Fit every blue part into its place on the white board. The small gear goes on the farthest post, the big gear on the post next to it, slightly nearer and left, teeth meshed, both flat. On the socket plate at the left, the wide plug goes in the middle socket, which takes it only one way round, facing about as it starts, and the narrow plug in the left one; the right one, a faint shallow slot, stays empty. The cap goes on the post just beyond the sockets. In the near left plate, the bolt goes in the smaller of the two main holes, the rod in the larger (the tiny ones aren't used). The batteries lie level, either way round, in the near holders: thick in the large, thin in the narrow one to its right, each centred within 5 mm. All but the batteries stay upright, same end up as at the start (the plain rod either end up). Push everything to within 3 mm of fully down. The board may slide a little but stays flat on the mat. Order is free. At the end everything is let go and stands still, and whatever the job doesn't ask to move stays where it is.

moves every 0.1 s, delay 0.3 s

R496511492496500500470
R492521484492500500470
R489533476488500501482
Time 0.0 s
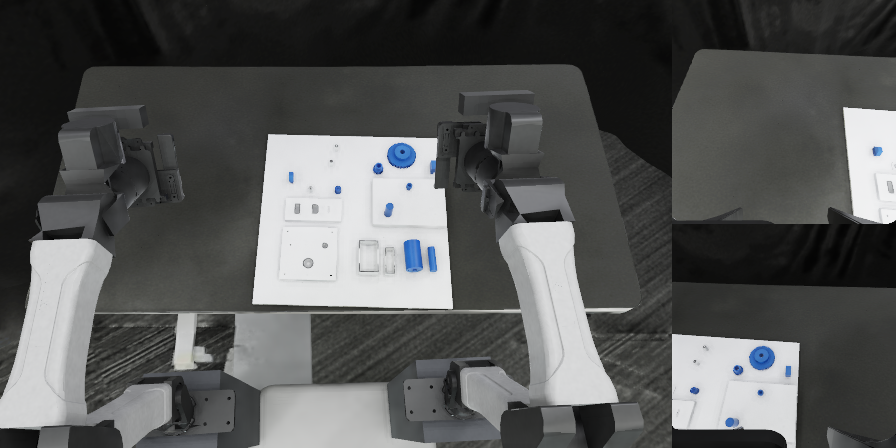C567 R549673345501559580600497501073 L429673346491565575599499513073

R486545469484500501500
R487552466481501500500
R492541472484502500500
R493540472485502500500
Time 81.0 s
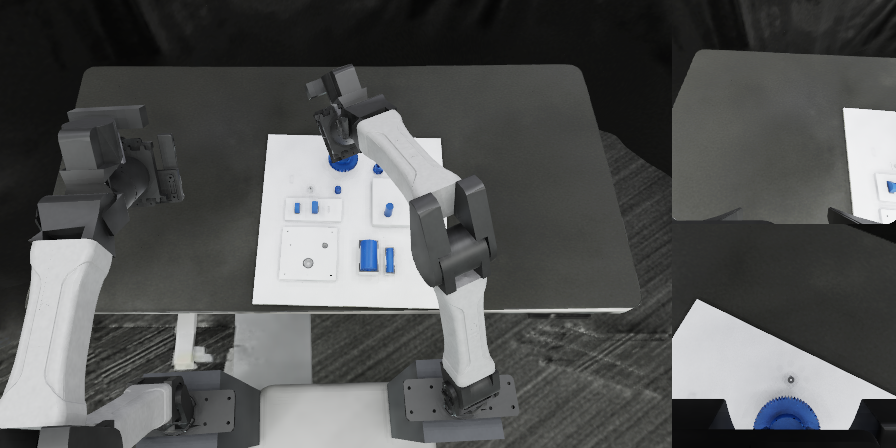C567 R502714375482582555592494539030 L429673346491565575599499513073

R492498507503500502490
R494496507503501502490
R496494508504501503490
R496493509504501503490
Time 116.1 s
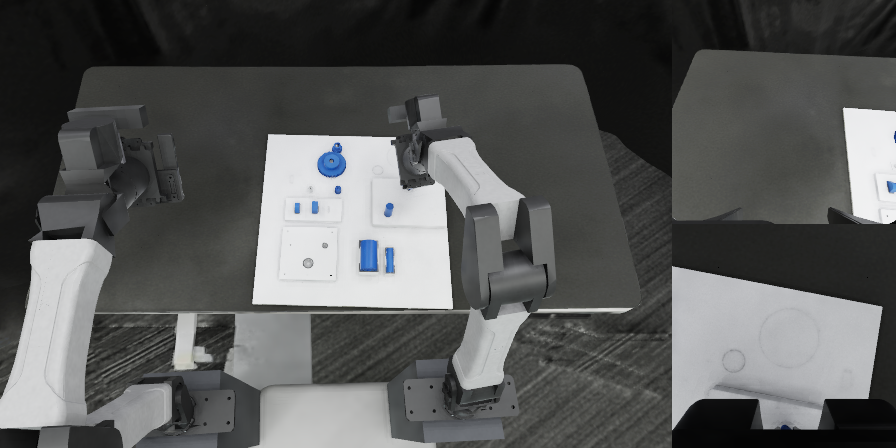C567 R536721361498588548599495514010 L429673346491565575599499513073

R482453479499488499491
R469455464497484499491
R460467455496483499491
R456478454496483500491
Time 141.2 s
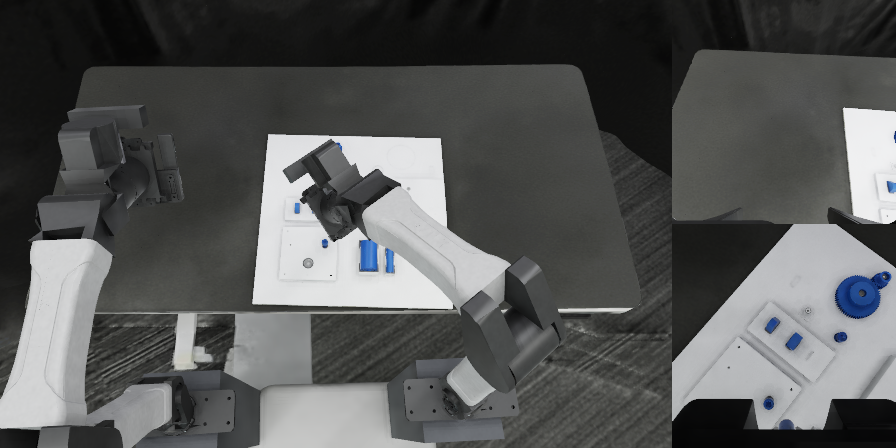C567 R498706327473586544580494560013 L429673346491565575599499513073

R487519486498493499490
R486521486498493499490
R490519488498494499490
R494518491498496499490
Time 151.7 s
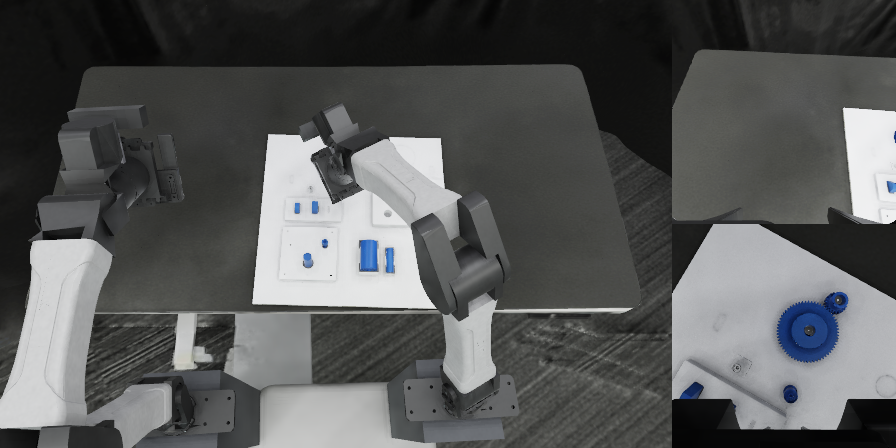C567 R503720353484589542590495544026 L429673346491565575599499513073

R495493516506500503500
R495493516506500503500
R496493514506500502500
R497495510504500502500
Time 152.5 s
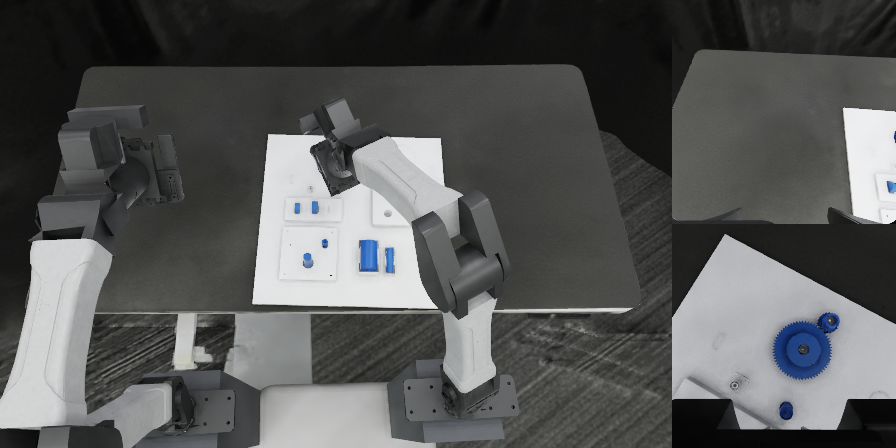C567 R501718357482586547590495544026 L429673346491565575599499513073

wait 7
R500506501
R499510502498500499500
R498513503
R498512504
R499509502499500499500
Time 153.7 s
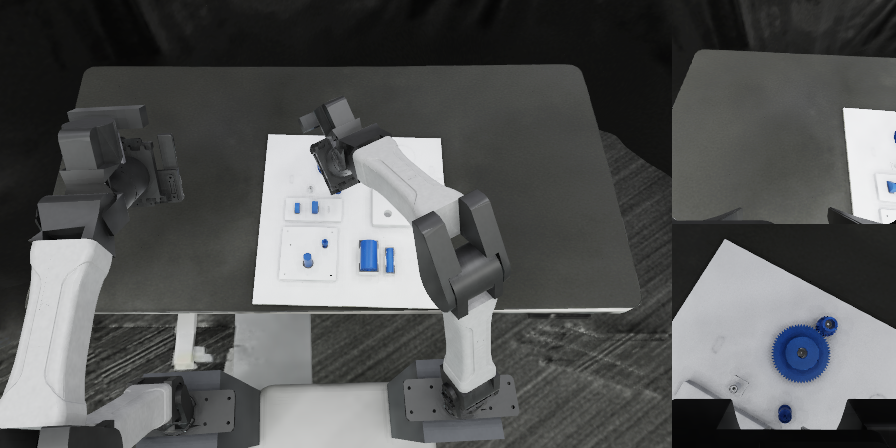C567 R501718358482586547590495544026 L429673346491565575599499513073

R498506504
R497506506500500500500
R497507506
R498506504
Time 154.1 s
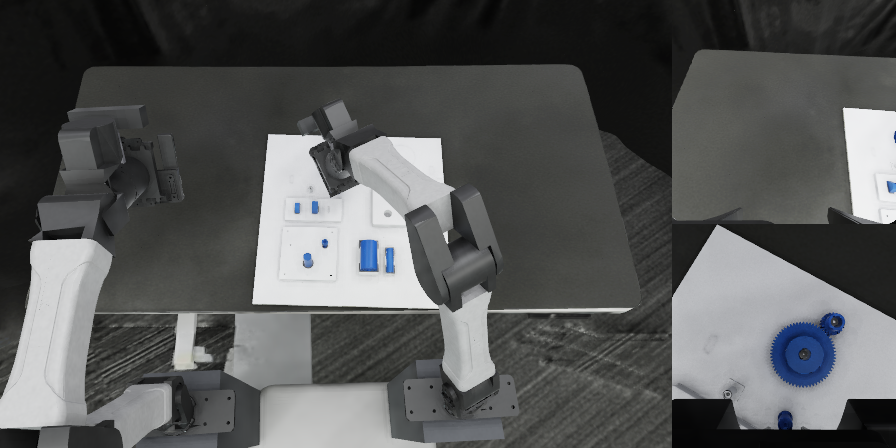C567 R501722358483588545590495544026 L429673346491565575599499513073

R499504502
R499501503
R499501502
R499500503
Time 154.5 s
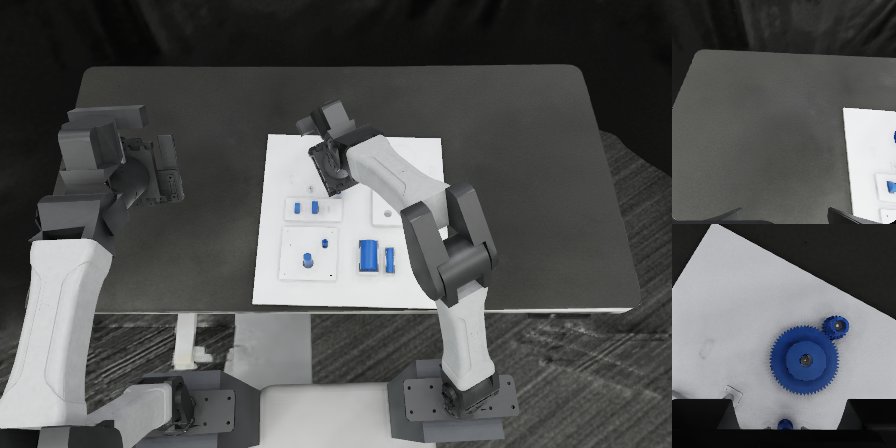C567 R501724359484588544590495544026 L429673346491565575599499513073

R499501503
R499501502
hold
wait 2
R501502499
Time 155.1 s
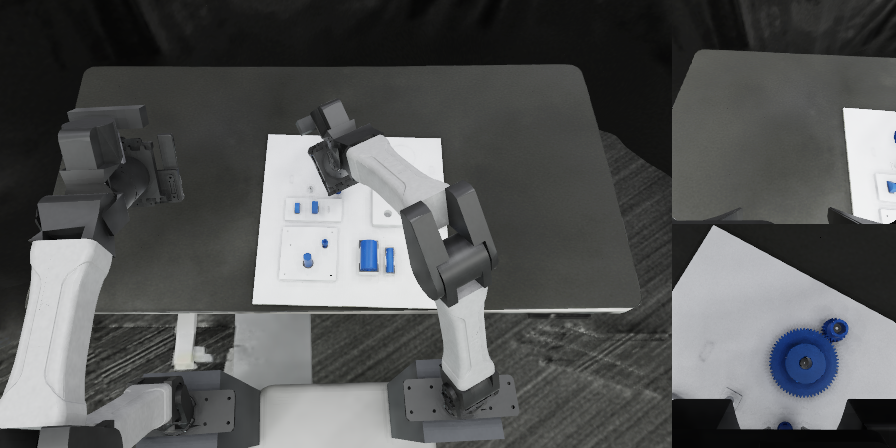C567 R500724360483588545590495544026 L429673346491565575599499513073

R501501499
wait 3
R501500499499500499474
R501500499499500499474
R500500499499500499487
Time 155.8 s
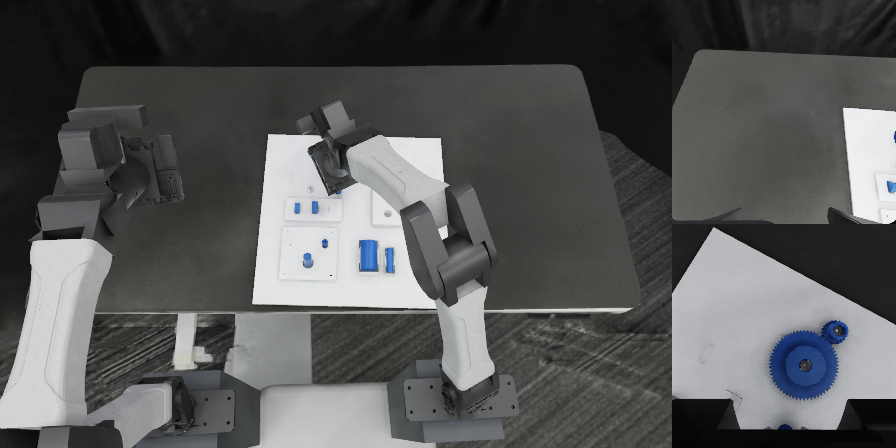C567 R500724360483587546590495544026 L429673346491565575599499513073

R501500499499500499491
R501500499499500499491
R501500498499500499491
R500490498500500500491
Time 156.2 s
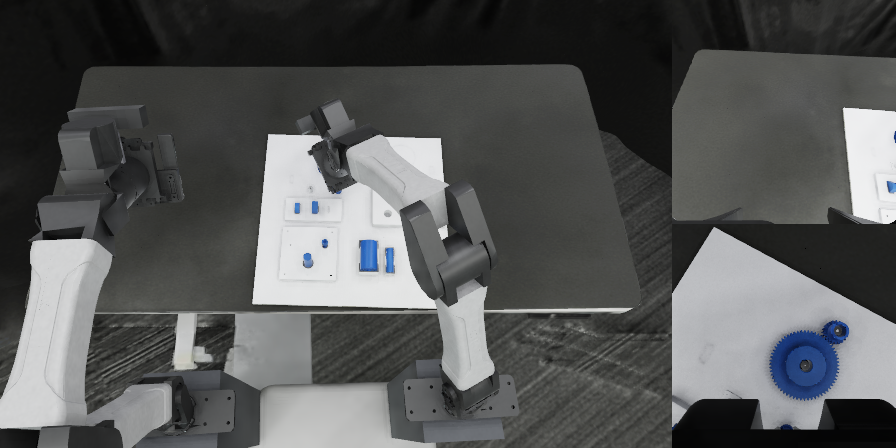C567 R500724360483587545590495544010 L429673346491565575599499513073

R500480498
R491474499503497502491
R482469500506494504491
R476473499508493505491
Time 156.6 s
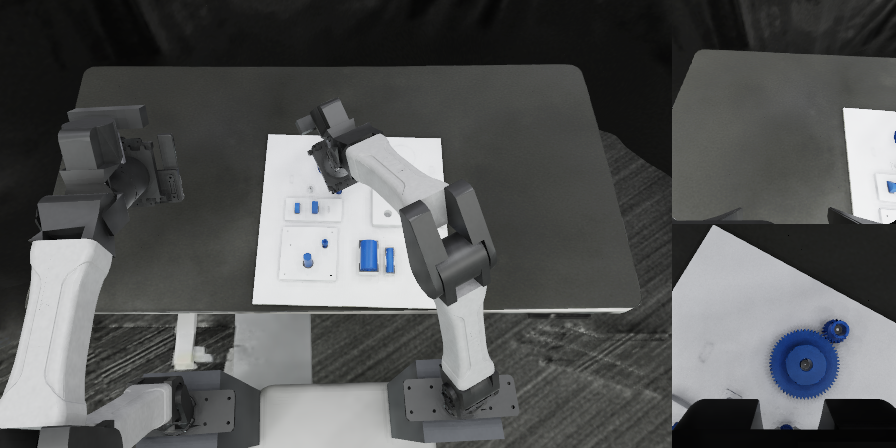C567 R500724360483588544590495544010 L429673346491565575599499513073

R473475497508492505491
R471475498509493506491
R474475502509494506491
R480475505509496506491
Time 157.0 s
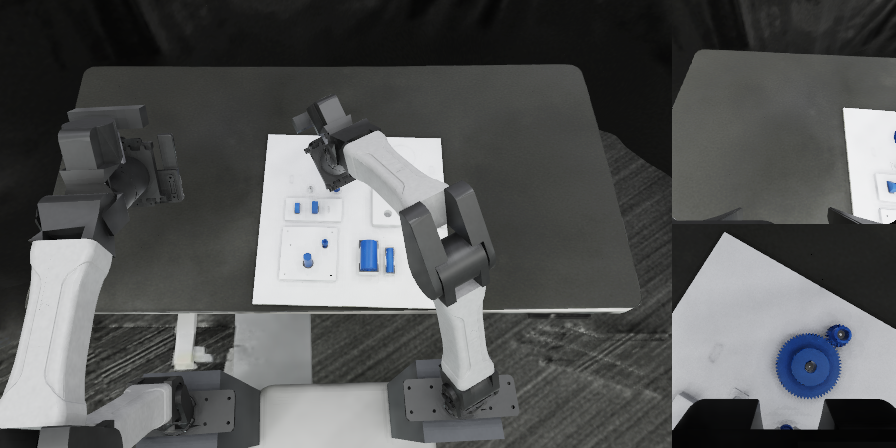C567 R498722359482588544588494547010 L429673346491565575599499513073

R483477506508497506491
R483479506507498506491
R481481505507498505491
R480483505507498505491
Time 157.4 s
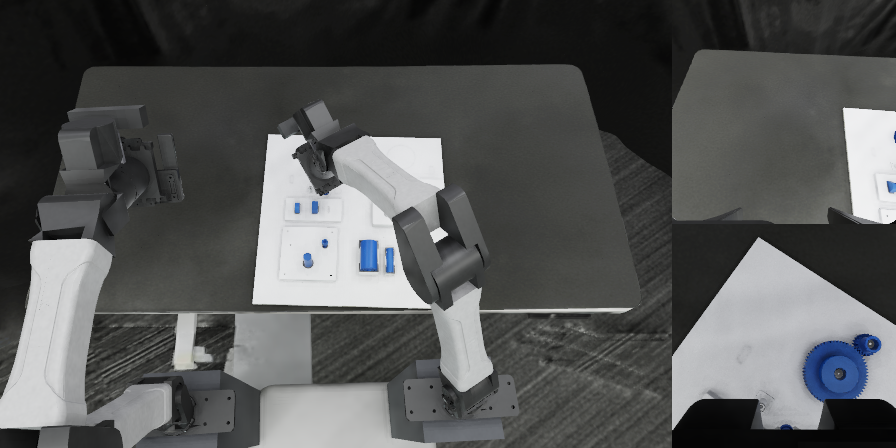C567 R494722358479587545586494551010 L429673346491565575599499513073

R479485505506499505491
R483487505506500505491
R487488506505500504491
R490490504504500504491
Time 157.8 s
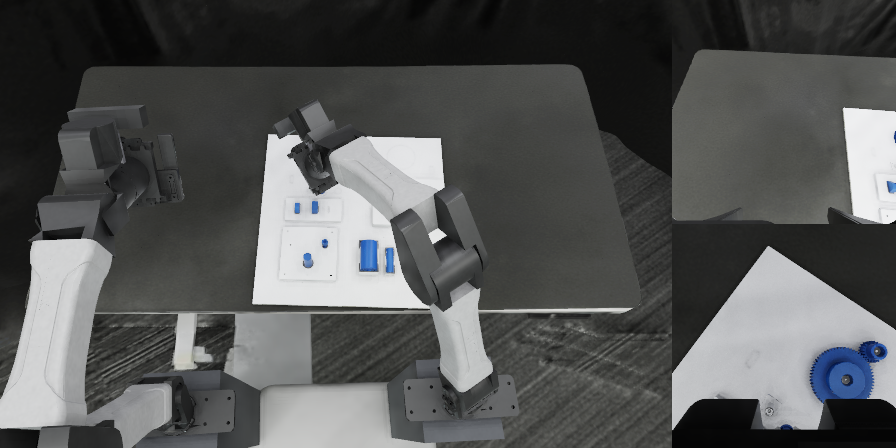C567 R491721358478586546585494552010 L429673346491565575599499513073

R491490504504501504491
R491490504504501504491
R491490504504501503491
R492491503503500503491
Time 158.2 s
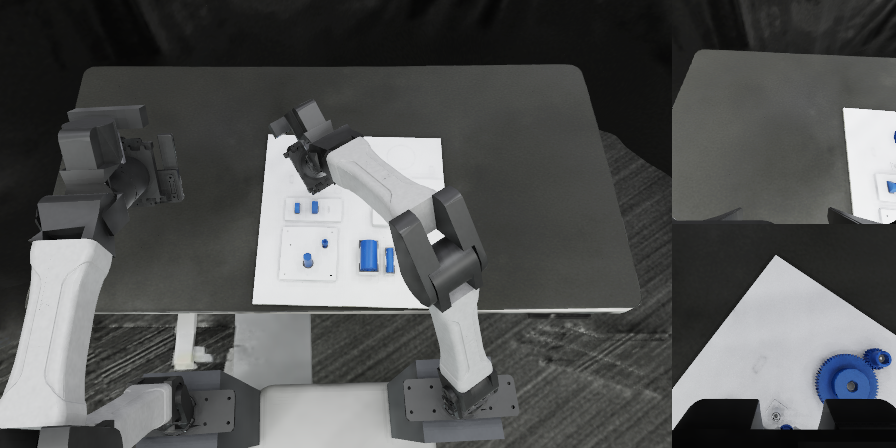C567 R490720358476585547585494553010 L429673346491565575599499513073

R494492502502500502491
R497492502
R498493502
R499494501
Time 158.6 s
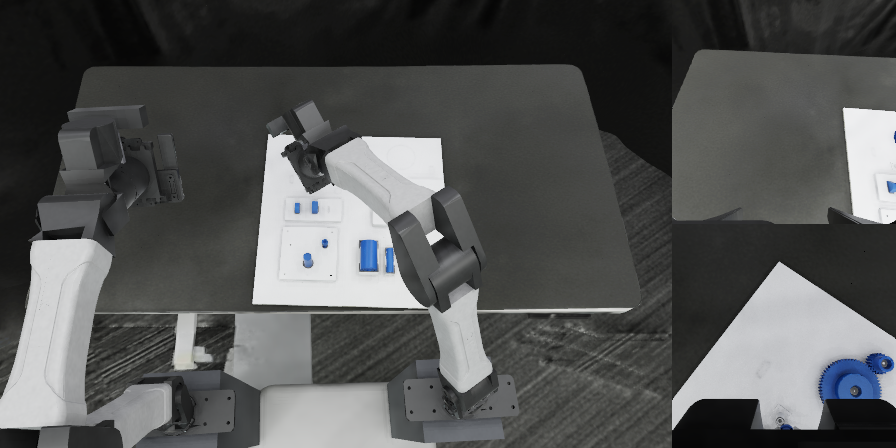C567 R488720358475584548585495553010 L429673346491565575599499513073

R500495501
R500495500
R500496500
R500496500
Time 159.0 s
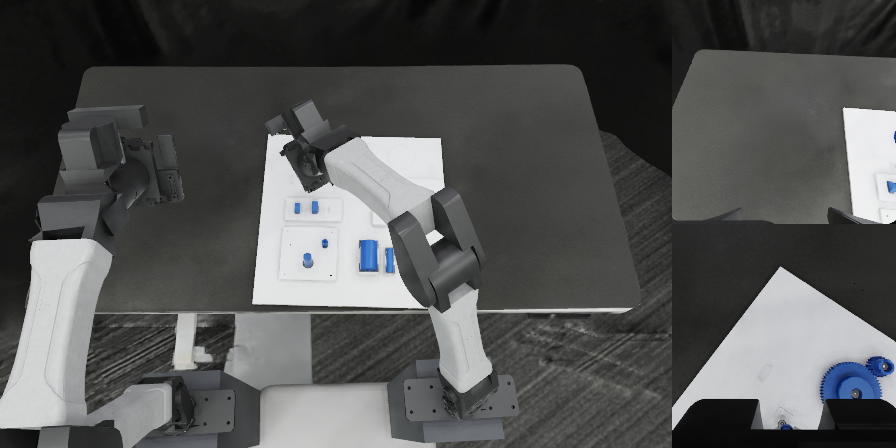C567 R487719359475583549585495553010 L429673346491565575599499513073

R501498500
hold
R501501499
R501502499
R501502499
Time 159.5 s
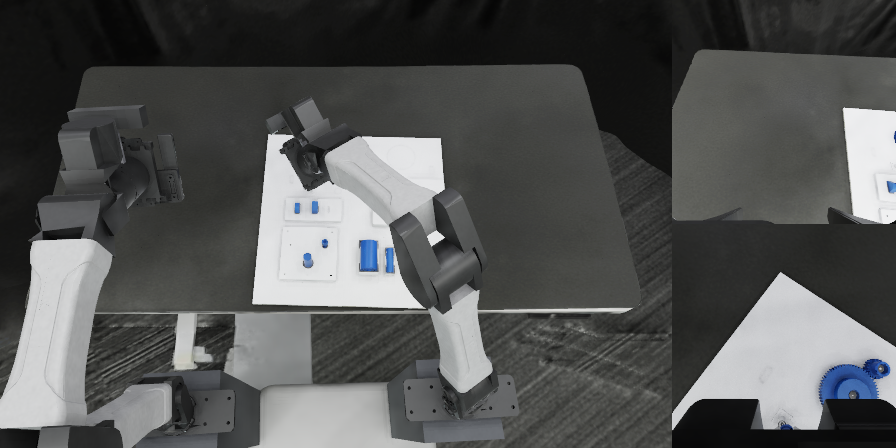C567 R487718359474583550585495553010 L429673346491565575599499513073

R501502499
R501502499
R501502499
R501502499
R501502499
R501502499
R499502498
R497502497
R498505497
R498507497
R500508498499500499491
R500509499
R500509499
R501509499
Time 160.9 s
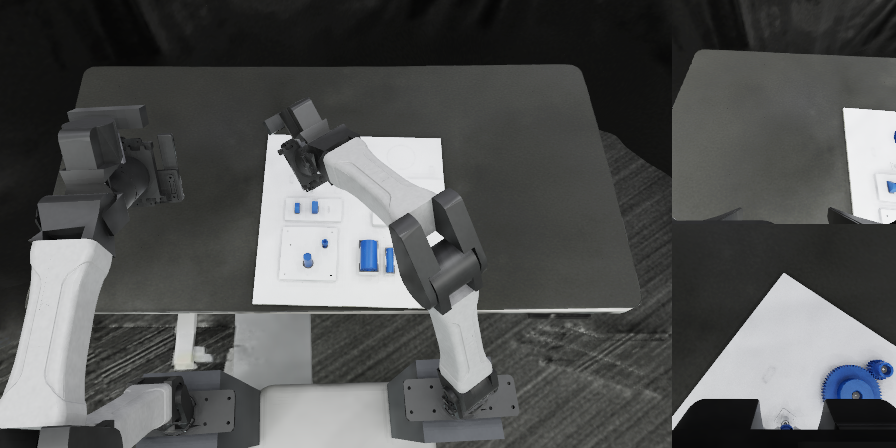C567 R487717359474583550585495553009 L429673346491565575599499513073

R500509499
R500509499
R501509499
R500509499
R500509499
R501508498
R501508498
R501507498
R501504499
hold
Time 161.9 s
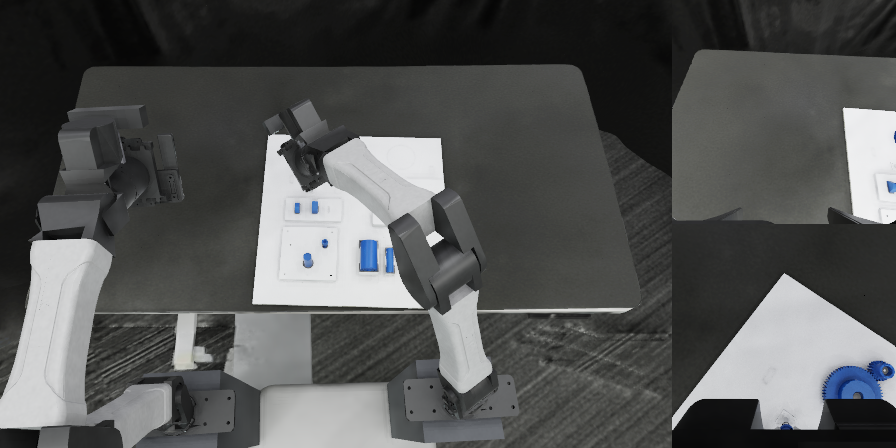C567 R486718359474583550585495553010 L429673346491565575599499513073

hold
hold
hold
hold
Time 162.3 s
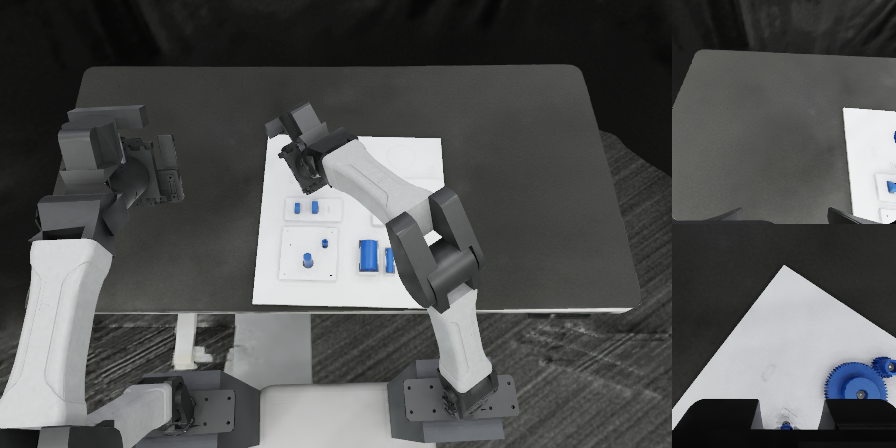C567 R487720358475583549585495553009 L429673346491565575599499513073

hold
R500500500
R500501501
R500502501
R500503501
R500504501
R500505500
R500506501
R500507501499500499491
R500507501
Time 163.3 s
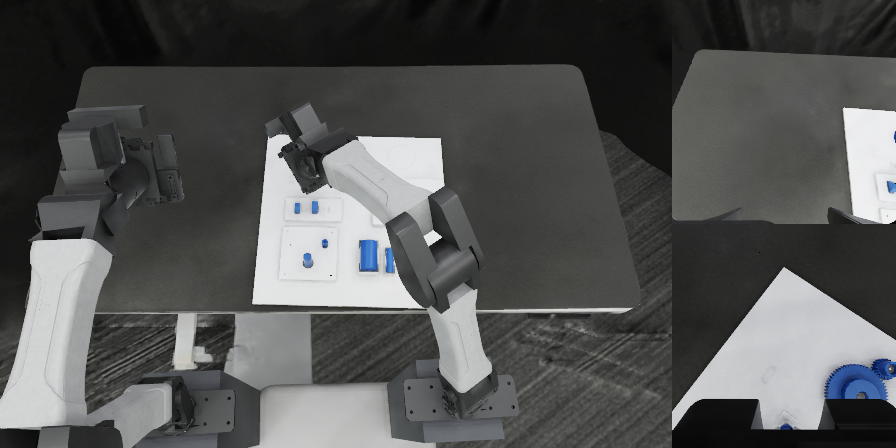C567 R486720359474583550585495553010 L429673346491565575599499513073

R500505500
R501505499
R501503499
R501503499
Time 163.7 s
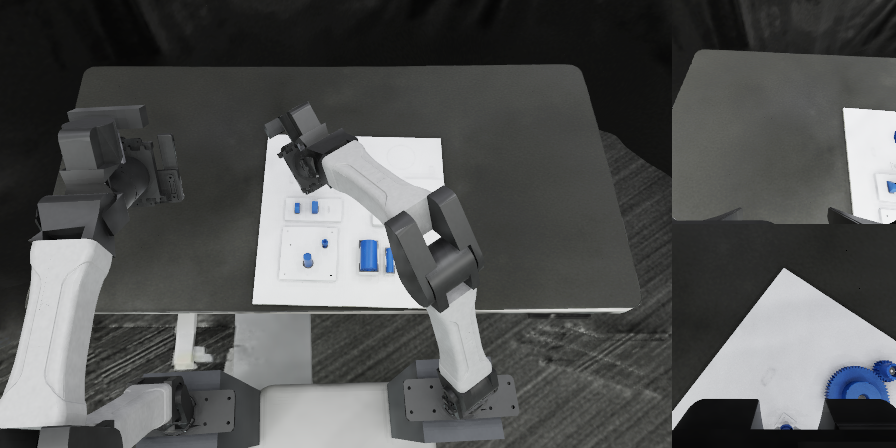C567 R486721359474583550585495553010 L429673346491565575599499513073

R501502499
R501501499
hold
hold
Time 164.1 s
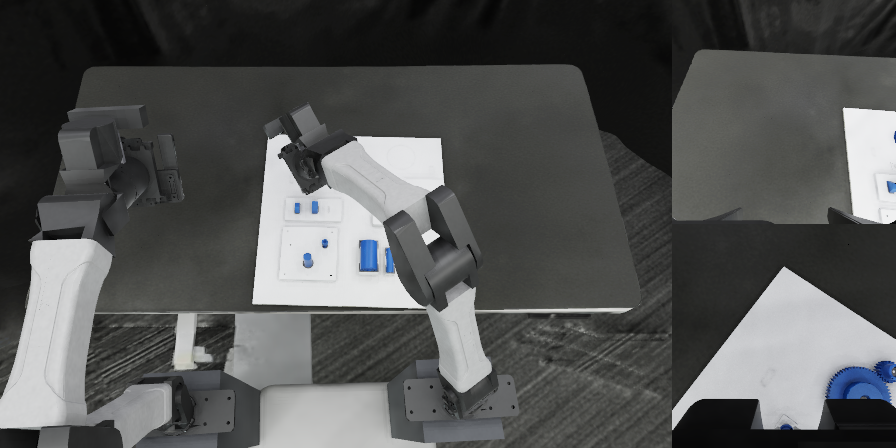C567 R486721359474583550585495553009 L429673346491565575599499513073

hold
hold
hold
hold
hold
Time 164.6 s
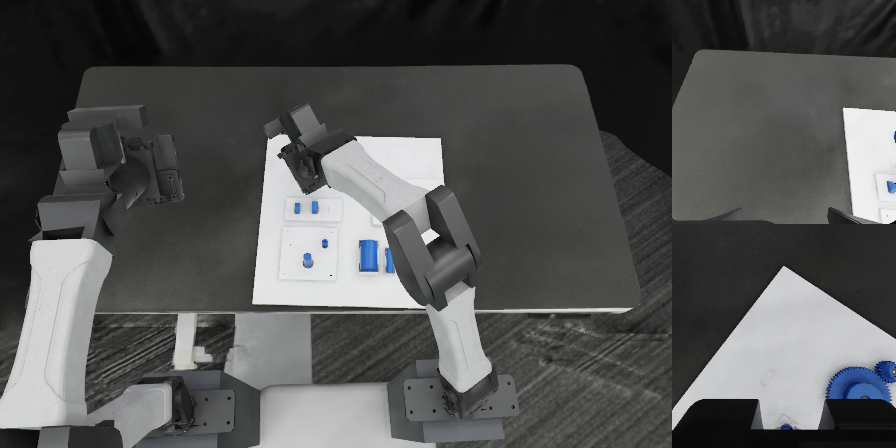C567 R486722359475583549585495553009 L429673346491565575599499513073

R501501499500500500520
R501501499500500500520
R501500499500500500519
hold
R499476501
R499455501
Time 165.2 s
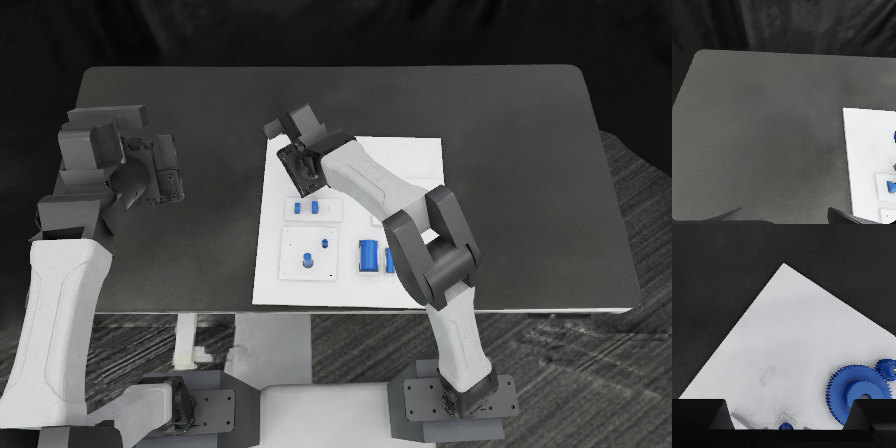C567 R487722359475584549585494553030 L429673346491565575599499513073

R498452502
R497455504503500502500
R503464489501499501500
R509466475499498500500
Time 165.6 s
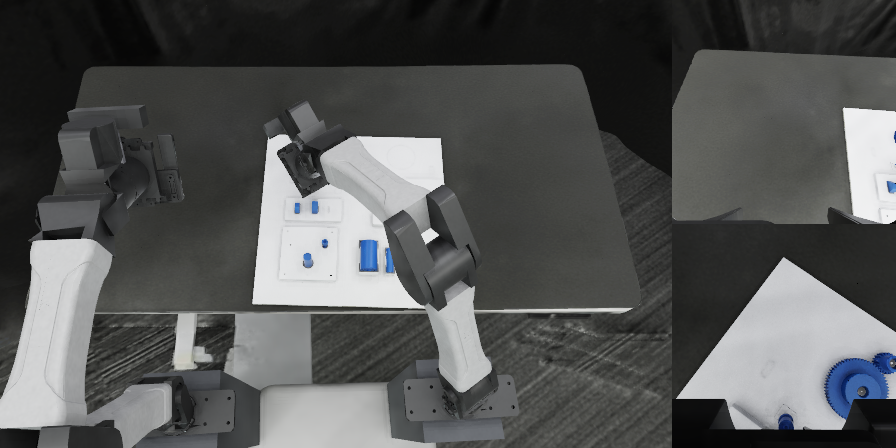C567 R487718358476585547585494553030 L429673346491565575599499513073

R512462465500498500520
R513458460500497500520
R513460459500497500511
R509470473
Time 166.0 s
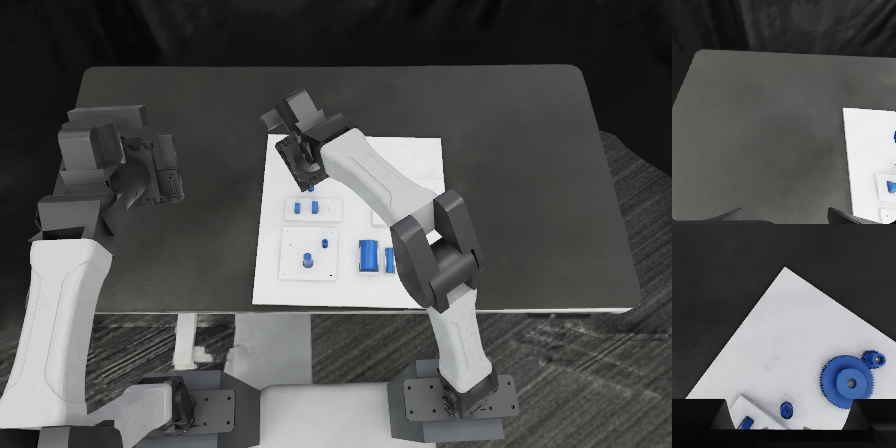C567 R488712355477586545584494554034 L429673346491565575599499513073

R512474472500499500500
R515475470499499500500
R519471463498499499500
R513472471
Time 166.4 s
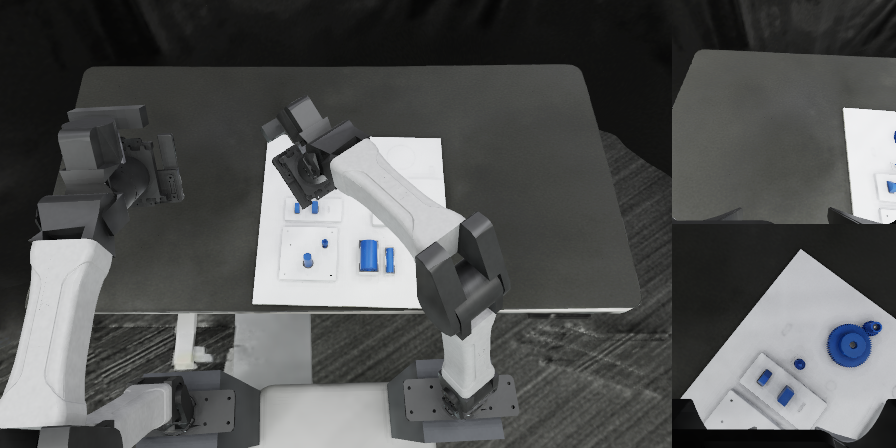C567 R491703344477587543582494557050 L429673346491565575599499513073

R516466468500498501500
R521464461498498500500
R525466460
R523466464
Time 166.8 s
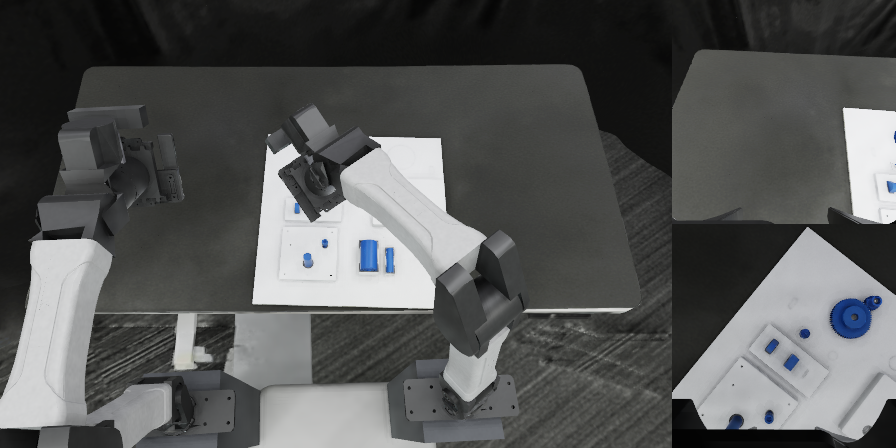C567 R495697335478589540581494558050 L429673346491565575599499513073

R515477477
R508488486
R503495492
R501496494
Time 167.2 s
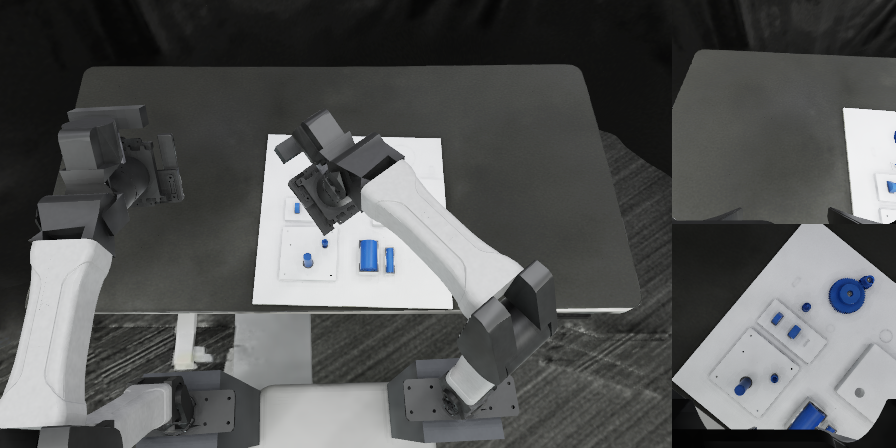C567 R501688325478590538580494559050 L429673346491565575599499513073

R500495496
R499494496
R499493497
R499493498
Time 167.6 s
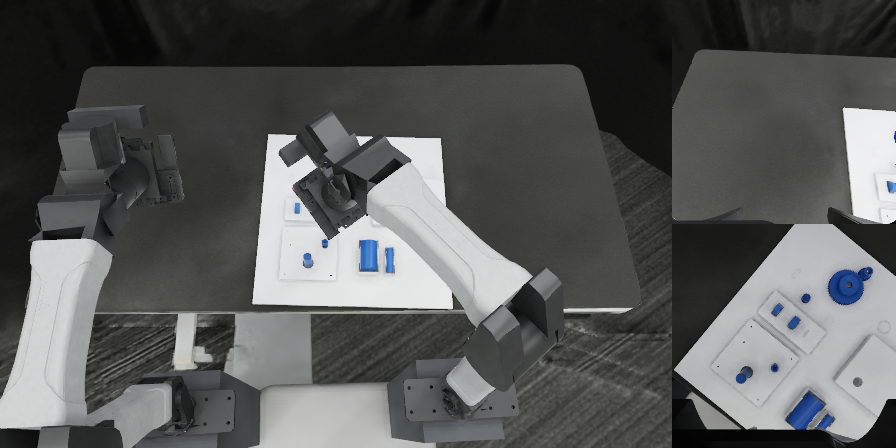C567 R503688323480591537580494560050 L429673346491565575599499513073

R499495499
R499498500
hold
hold
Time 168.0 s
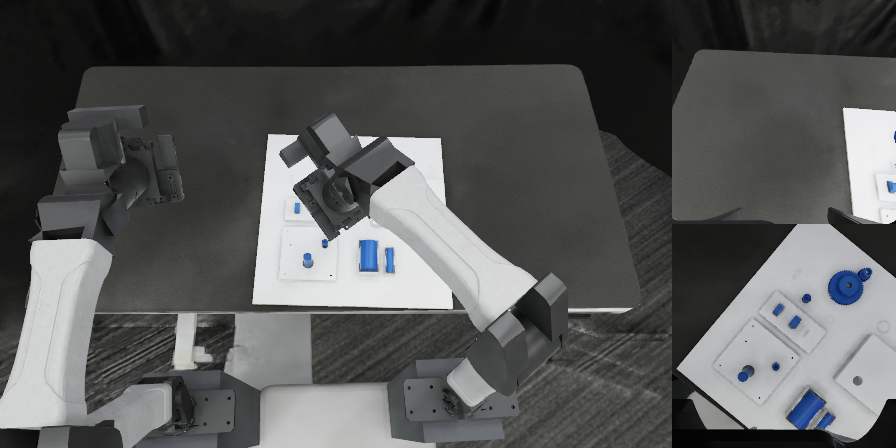C567 R503686323478590538580494559050 L429673346491565575599499513073

hold
hold
hold
hold
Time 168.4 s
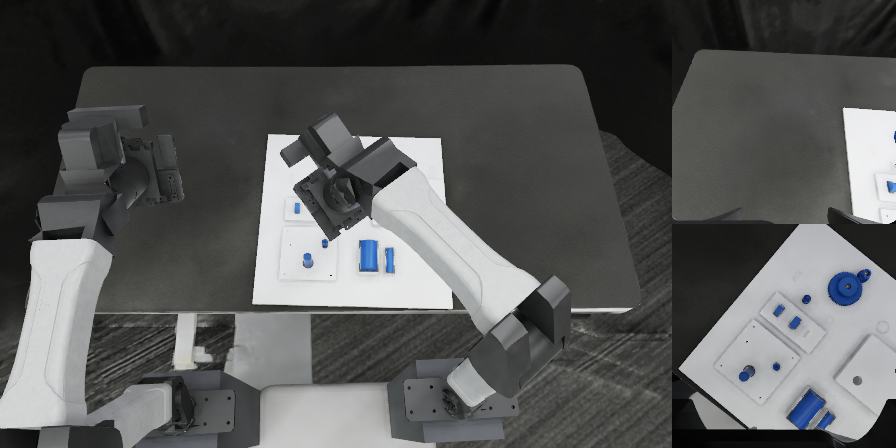C567 R503686323478590538580494559050 L429673346491565575599499513073

hold
hold
hold
hold
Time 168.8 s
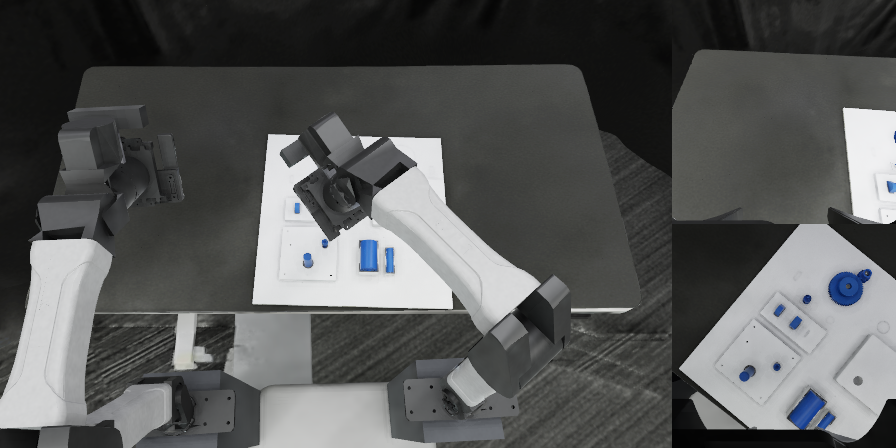C567 R503686322478590538580495559050 L429673346491565575599499513073

hold
hold
hold
hold
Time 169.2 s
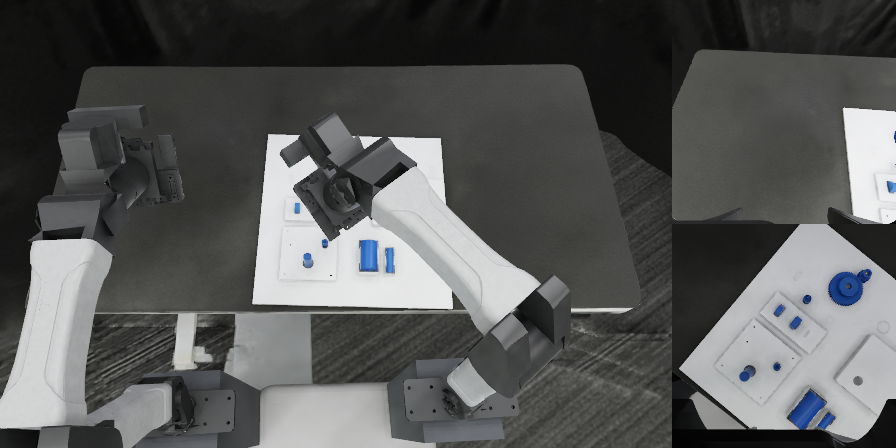C567 R503686322478590538580495559050 L429673346491565575599499513073

hold
hold
hold
hold
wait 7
done
